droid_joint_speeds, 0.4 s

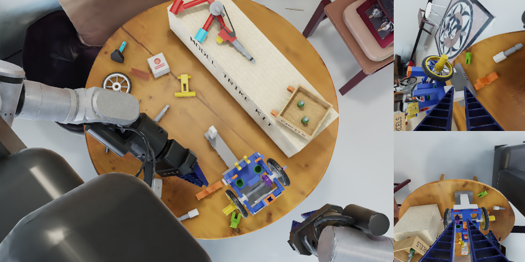R joints -26 -44 30 -102 -54 82 43, 318 -193 218, 1 15 -99, -99 11 1, 21. L joints -13 33 -53 -71 -57 -30 93, 220 8 116, 12 -83 -54, -49 42 -76, 19. Camera 166 -33 1312, 11 12 -99, 74 -67 0

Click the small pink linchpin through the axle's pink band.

[0.00, 0.00, 0.00, 0.00, 0.00, 0.00, 0.00, 0.79, -0.22, 0.31, -0.40, -0.24, 0.01, 0.32, -0.99, 0.82]
